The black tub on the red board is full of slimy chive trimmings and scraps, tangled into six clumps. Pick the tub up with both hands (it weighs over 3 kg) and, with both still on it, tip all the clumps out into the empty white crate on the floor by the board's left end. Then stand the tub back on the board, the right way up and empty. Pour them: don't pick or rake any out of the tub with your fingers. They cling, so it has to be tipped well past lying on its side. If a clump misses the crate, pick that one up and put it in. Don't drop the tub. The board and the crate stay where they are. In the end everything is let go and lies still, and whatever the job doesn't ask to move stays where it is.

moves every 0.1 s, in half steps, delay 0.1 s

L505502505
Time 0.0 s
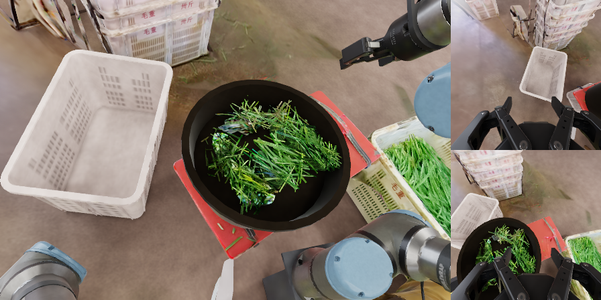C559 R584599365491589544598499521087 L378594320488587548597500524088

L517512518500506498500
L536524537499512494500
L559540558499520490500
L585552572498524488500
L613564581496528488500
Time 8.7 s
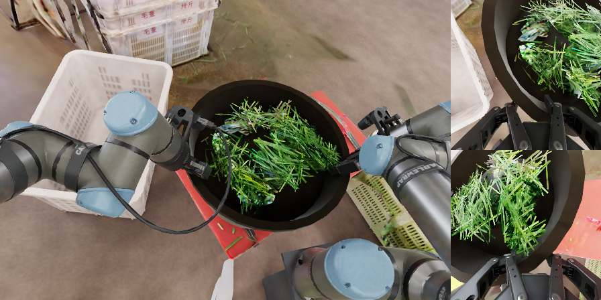C559 R598667338460591506573528563062 L502666329537592515584474453062

R500500500500500500460 L502500500500502500460
R500500500500500500460 L502500500500502500460
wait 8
R500494500 L502492500
R500486500 L502486500
R494472503 L496472503
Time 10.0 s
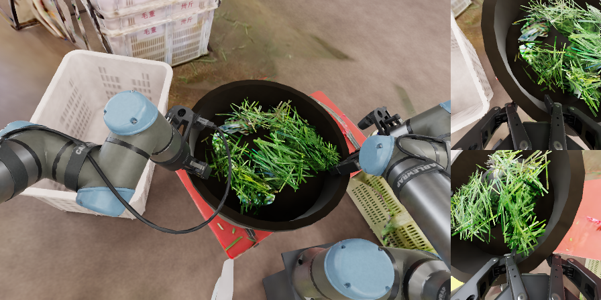C559 R598667338460591506573528563062 L502665328536592514584474453062

R487462510 L489460510
R472452518 L475448520
R461450524 L463446526
R446446532 L450442533
R440446535 L442442535
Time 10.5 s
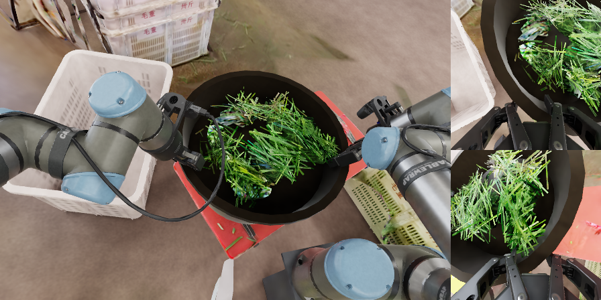C559 R591657341460591506573528563061 L495657332536592514584474453062

R438448535 L440444535
R442450533 L444446534
R455460527 L457456526
R467468521 L469462523
R483484511 L486478512
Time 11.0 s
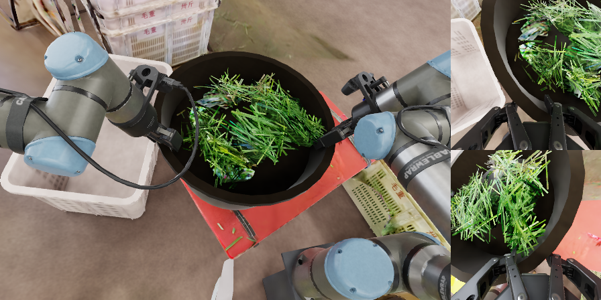C559 R580648347460591506573528563061 L483647338536592514584474453062

R493490507 L497486508
R501496504 L503492504
R501496504 L503492504
R501496504 L503492504
R500496502 L503492504
R500496502 L503492504
R500496502 L503492504
R489496508 L493492509
R480496513 L482492513
R470496518 L474492518
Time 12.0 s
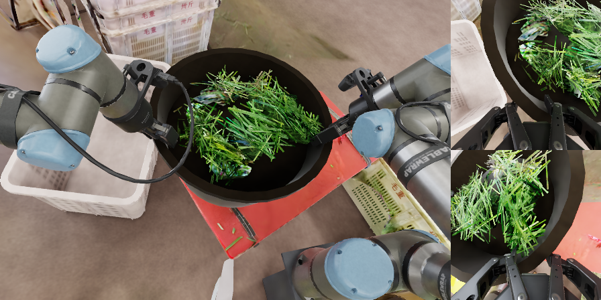C559 R577647349460591506573528563061 L481646340536592514584474453062

R470498518 L474494518
R471496520 L474494518
R470498518 L474496516
R470496518 L474496516
R478498515 L482496513
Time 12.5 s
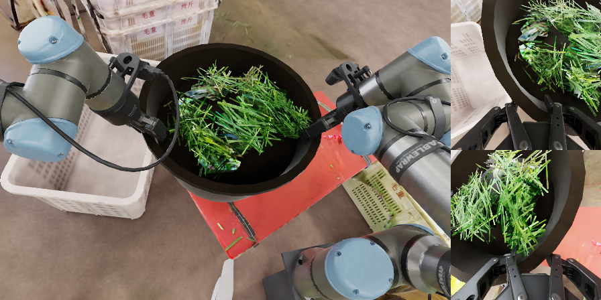C559 R571647352460591506573528563061 L474646343536592514584474453062

R478496515 L482496515
R476496516 L480496515
R470496518 L474496518
R470496518 L474498516
R471496520 L472498518
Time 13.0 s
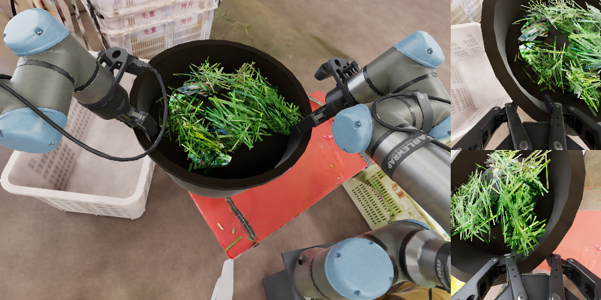C559 R565647355460591506573528563061 L468646346536592514584474453062

R471496520 L472498516
R469496521 L472496518
R478498513 L482496513
R478496515 L482496513
R476496516 L480498513
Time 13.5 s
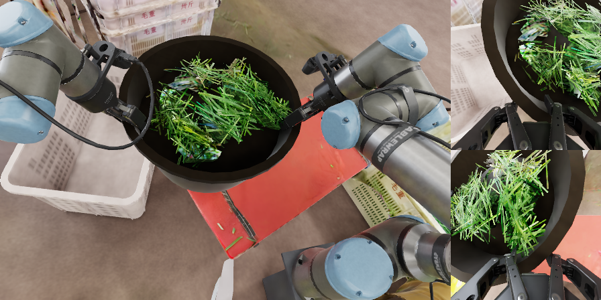C559 R559648358460591506573528563061 L463646349536592514584474453062

R469496521 L472498516
R470496518 L474498516
R470496518 L474498516
R470496518 L474498518
R471496520 L472498518
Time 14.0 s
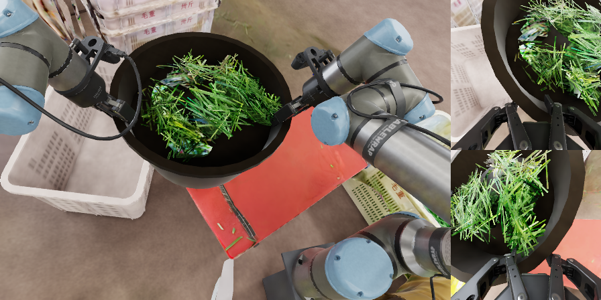C559 R553648362460591506573528563061 L456646353536592514584474453062

R476496516 L480496513
R478496515 L482498513
R476496516 L480498513
R471496520 L474498518
R468496519 L472496516
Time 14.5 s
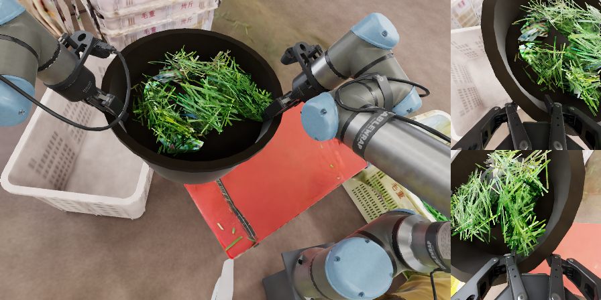C559 R547648365460591506573528563061 L451646356536592514584474453062

R468496519 L472498516502500498490
R470496518 L472498516
R471496520 L474498516
R478496515 L482498513
R478496515 L480496513
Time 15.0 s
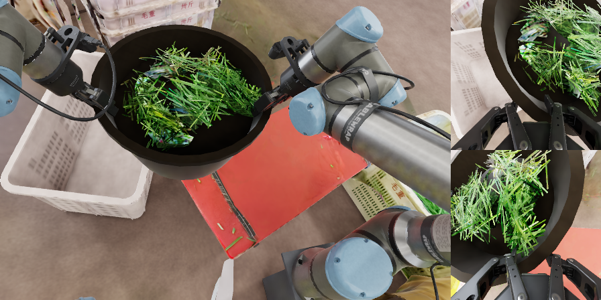C559 R540648368460591506573528563061 L444646359537592515584473453062

R476496516 L478498515
R469496521502498502490 L472498518
R470496518 L472498518
R470496518 L472498516
R468496517 L470498518
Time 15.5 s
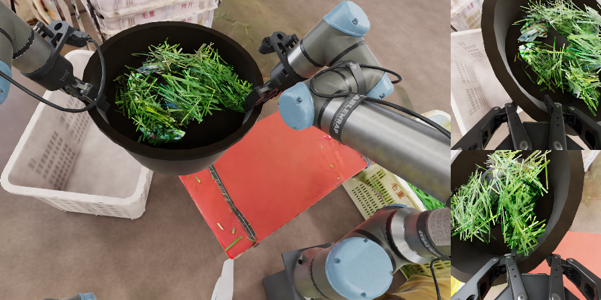C559 R535648372460591506572528563061 L439646362537592515584473453062

R468496517 L470498518
R476496514 L478498515
R478496513 L478498513
R474498514504500499490 L476498516504502501490
R468498519 L470498518
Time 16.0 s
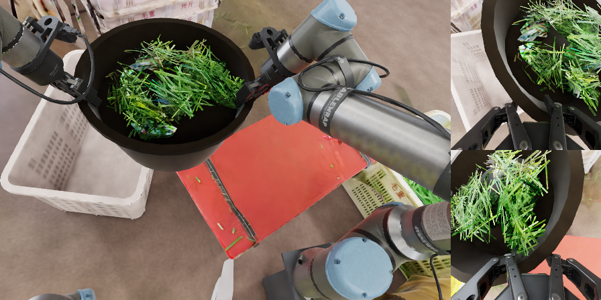C559 R530648374460591506572528563061 L433647364537592515584473453062

R470498518 L471498520
R470496518504500501490 L472498518
R470496518 L472498518504500499490
R468496519 L472500516
R476496516 L478500515
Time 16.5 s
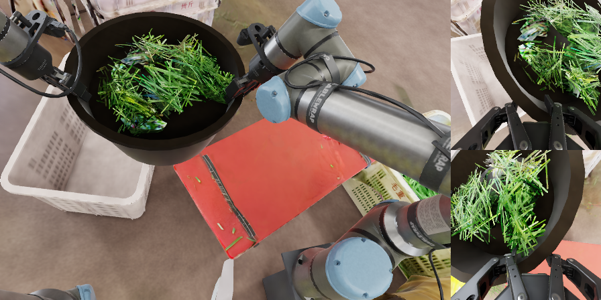C559 R523648378460591508572526564061 L426647369537591517584475452062

R476498514504500501490 L478500515504500501490
R474496516506500501490 L476498518
R468498519506498501490 L471500520506500501490
R468498519504498501490 L470502518
R468498519506500501490 L471500520506502499490
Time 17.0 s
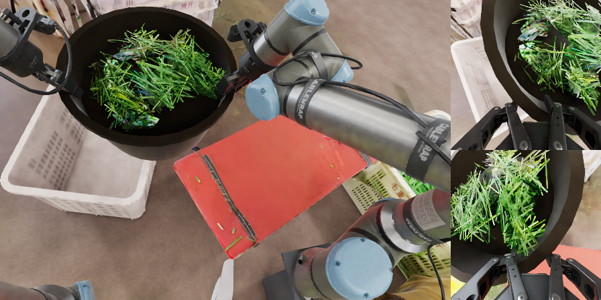C559 R517649382460591510572524565061 L421648372537591519585476452062

R468498519506500501490 L471498520506502501490
R470498516506500501490 L471500520508502501490
R474498516 L476498518506500501490
R474498516506500501490 L476500518506500501490
R472498518508500503490 L475500520508500501490
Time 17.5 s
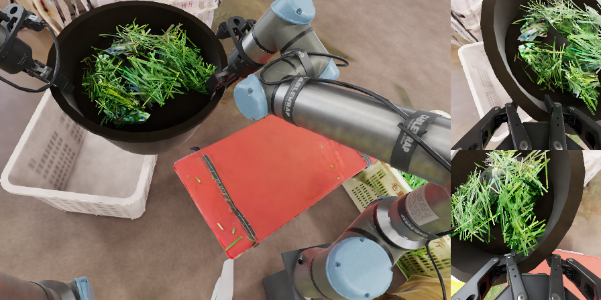C559 R511649385460591513572522565061 L415648375537590523584478451062

R469498521510500503490 L473500522510502501490
R471498520510500503490 L473500522510502501490
R470502518508498501490 L472504518508500501490
R471500520510498501490 L473502520508500501490
R470500518508498501490 L472502518508500501490
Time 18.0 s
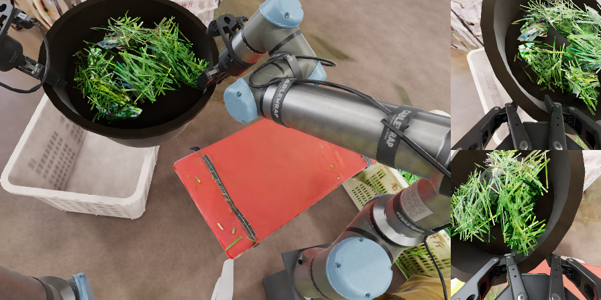C559 R505650389459589520572519567061 L408649379536589528585482450062

R474498516508500501490 L475500520508502501490
R472500518508500503490 L475500522510502503490
R472500518510500503490 L473502522512500502490
R471500520512500502490 L471500522514500502490
R470498518512500502490 L473502520512500500490
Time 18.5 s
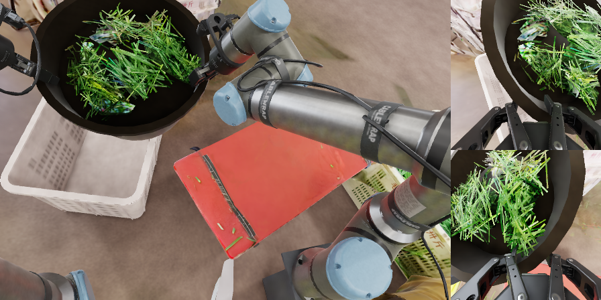C559 R499651393458587526572514568061 L403650383535587535585486449062

R471500520512500502490 L473502522512500502490
R471500520512498500490 L473504522512500502490
R471500520512498500490 L473504522512500502490
R469498521512498502490 L471502522512502500490
R480498513508500503490 L482500515508502501490
